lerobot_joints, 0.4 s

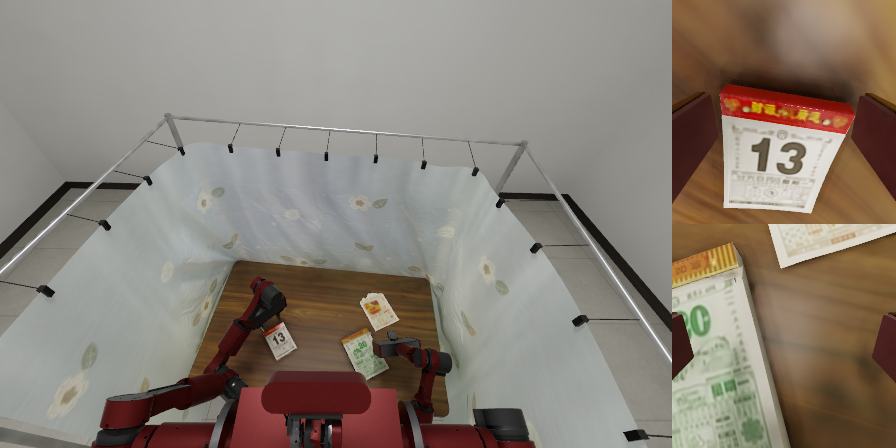R joints 99 -99 -81 -118 5 98 -16, 388 -250 73, 50 18 -85, 17 -98 -11, 92. L joints -113 -102 124 -97 -6 123 -81, 466 226 63, -3 -3 -100, 67 -74 0, 68. Camera -66 -11 1236, 69 -2 -72, 0 -100 3
{"right_j1.pos": 99.2, "right_j2.pos": -98.9, "right_j3.pos": -81.3, "right_j4.pos": -118.5, "right_j5.pos": 5.3, "right_j6.pos": 98.3, "right_j7.pos": -16.0, "right_grip.pos": 100, "left_j1.pos": -112.7, "left_j2.pos": -102.1, "left_j3.pos": 123.6, "left_j4.pos": -97.1, "left_j5.pos": -6.2, "left_j6.pos": 122.9, "left_j7.pos": -80.9, "left_grip.pos": 74}

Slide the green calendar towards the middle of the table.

{"right_j1.pos": 93.8, "right_j2.pos": -97.5, "right_j3.pos": -88.5, "right_j4.pos": -118.4, "right_j5.pos": 11.7, "right_j6.pos": 92.8, "right_j7.pos": -30.1, "right_grip.pos": 100, "left_j1.pos": -112.7, "left_j2.pos": -102.1, "left_j3.pos": 123.6, "left_j4.pos": -97.1, "left_j5.pos": -6.2, "left_j6.pos": 122.9, "left_j7.pos": -80.9, "left_grip.pos": 74}
